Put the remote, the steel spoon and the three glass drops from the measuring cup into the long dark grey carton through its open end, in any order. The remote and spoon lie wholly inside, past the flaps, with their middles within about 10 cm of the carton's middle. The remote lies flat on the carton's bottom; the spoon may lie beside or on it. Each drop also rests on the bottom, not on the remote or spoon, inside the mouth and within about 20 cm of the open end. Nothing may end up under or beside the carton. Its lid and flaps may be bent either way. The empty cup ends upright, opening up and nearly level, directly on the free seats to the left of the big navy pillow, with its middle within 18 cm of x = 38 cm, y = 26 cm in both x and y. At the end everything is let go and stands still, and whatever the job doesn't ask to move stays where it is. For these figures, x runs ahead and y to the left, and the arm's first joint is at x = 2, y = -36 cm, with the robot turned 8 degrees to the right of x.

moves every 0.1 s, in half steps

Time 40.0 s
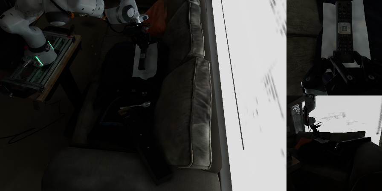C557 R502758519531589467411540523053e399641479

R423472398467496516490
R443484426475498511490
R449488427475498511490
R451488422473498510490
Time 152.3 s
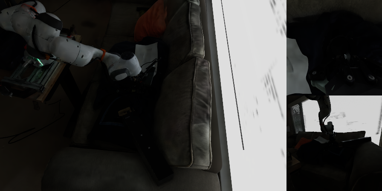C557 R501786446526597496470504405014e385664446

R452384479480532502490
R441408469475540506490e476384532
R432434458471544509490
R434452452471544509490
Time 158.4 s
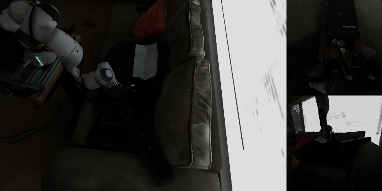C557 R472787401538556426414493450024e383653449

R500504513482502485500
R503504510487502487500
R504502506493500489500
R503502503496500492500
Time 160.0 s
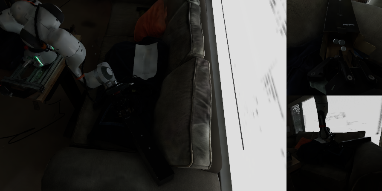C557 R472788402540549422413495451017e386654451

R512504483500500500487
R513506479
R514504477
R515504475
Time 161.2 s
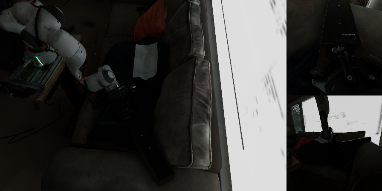C557 R475786395541547422413496452009e387656450

R504500482
R503502484
R503502486
R502502488
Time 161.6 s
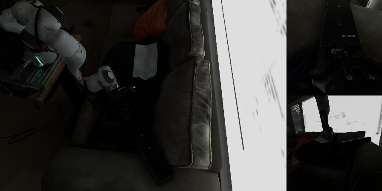C557 R475786394541547422413496452009e387656450

R501502490
R501502490
R501502492
R500504494
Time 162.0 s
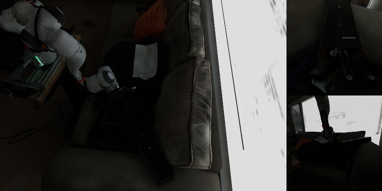C557 R476785393541548422413495451009e386656450

R497506497
R496506501
R495506502
R495506502
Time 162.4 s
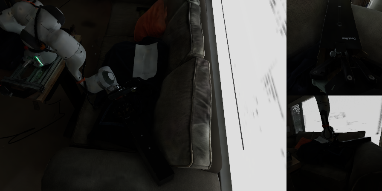C557 R476786393541548423413495451009e386656450

R497504503
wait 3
R495488513
R489476526
R477460549
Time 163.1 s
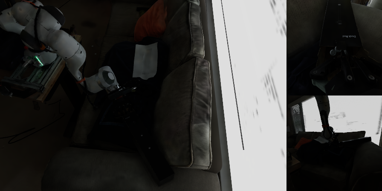C557 R476786394540550423413495451009e386655450

R464444568
R453426581
R445414587
R453426562
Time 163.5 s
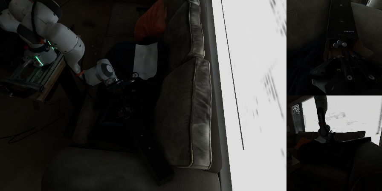C557 R472782405540551424413495451009e385649453

R462440536495502496500
R472456514496502494500
R480466504496502494500
R483472500496502494500
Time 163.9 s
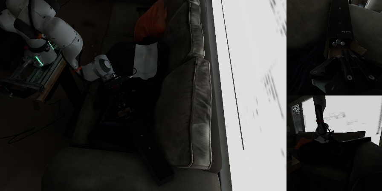C557 R470778408540551424413494451009e384643455

R485474499496502494500
R489478501496500494500
R494482500
R500490500
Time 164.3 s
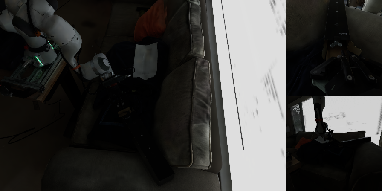C557 R468775408540549423412495452009e383641455

R503496499
R504500499
R504504499
R504504499
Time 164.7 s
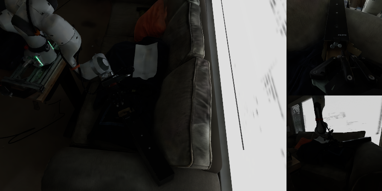C557 R467775408541548423413496451009e383640456

R504504501
R504504501
R504504501
R504504499
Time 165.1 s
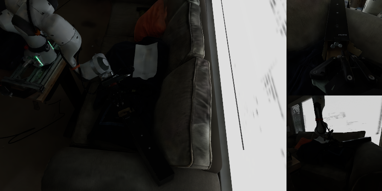C557 R468775409541548423413496451009e383640456

R503504499
R503504499
R503502499
R513492524511502506513
R523480550521502512513
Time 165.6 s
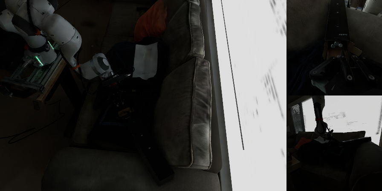C557 R468775410540550423413496451016e383640457

R527472564527502514511
R535468576534496512500
R537472578539494509500
R534486575545492505500
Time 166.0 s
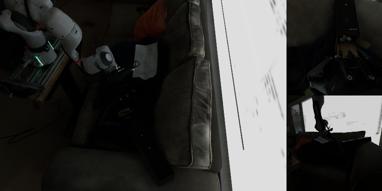C557 R474772421539563433413501450022e382636459

R532498568548490502500
R532508560549488498500
R532514555550488496500
R536518555551488494500
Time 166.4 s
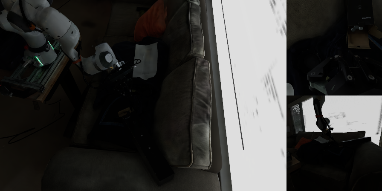C557 R478773430543576452416515448022e379636456

R541522559551488492500
R534518541538490494500
R535516540536492493500
R535514540534492493500
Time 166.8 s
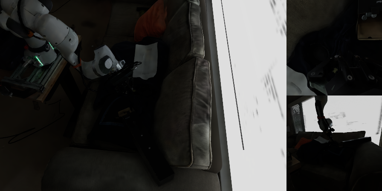C557 R481776436547582467418526449022e378640452

R537510540534490493500
R531504527525492494500
R528502522521492494500
R527500520519494494500
